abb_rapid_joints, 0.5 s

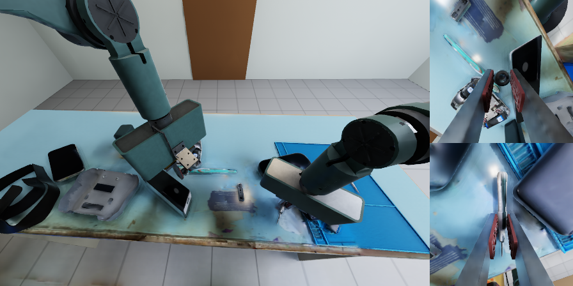R joints 97 113 97 96 11 37 46, 595 -174 16, 12 -7 -99, -56 -83 0, 10. L joints -103 99 60 -81 2 -67 -80, 641 80 100, -8 -10 -99, -75 66 -1, 18. Base. Camera 466 0 403, 65 2 -76, 1 -100 -2
T_ROB_R: MoveAbsJ [96.7,112.6,96.8,95.8,10.8,37.0,46.1], vmax, fine, tool0;
T_ROB_R: g_MoveTo 10.1;
T_ROB_L: MoveAbsJ [-102.6,98.7,59.8,-80.6,2.5,-67.3,-79.6], vmax, fine, tool0;
T_ROB_L: g_MoveTo 18.3;
Set_base [0.0,0.0,0.0];

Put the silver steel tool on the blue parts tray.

T_ROB_R: g_MoveTo 0.0;
T_ROB_L: MoveAbsJ [-101.4,83.2,57.4,-90.2,19.1,-69.4,-48.8], vmax, fine, tool0;
T_ROB_L: g_MoveTo 0.0;
